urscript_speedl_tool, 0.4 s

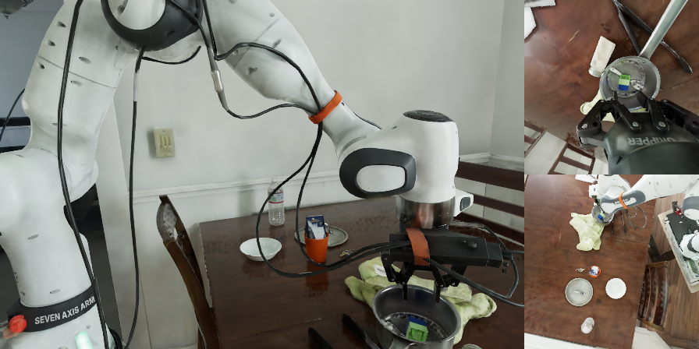R 280 369 543, 10 98 15, -95 5 30, 47. Camera 493, -1 22 98, 100 5 0

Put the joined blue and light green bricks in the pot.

speedl(in_tool([0.000, 0.000, -0.079, 0.00, 0.00, 0.00]), a=5)
rq_move(1)
